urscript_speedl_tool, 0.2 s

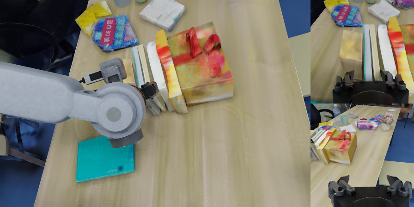R 249 450 150, -26 58 77, 95 1 31, 90. L -193 569 365, -11 78 62, 98 0 19, 63. Camera 710, -23 85 47, 97 26 0

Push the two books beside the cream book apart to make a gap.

speedl(in_tool([0.000, 0.000, 0.000, 0.00, 0.00, 0.00]), a=5) # right
rq_move(0) # right
speedl(in_tool([-0.009, -0.002, 0.016, 0.00, 0.00, 0.00]), a=5) # left
rq_move(78) # left
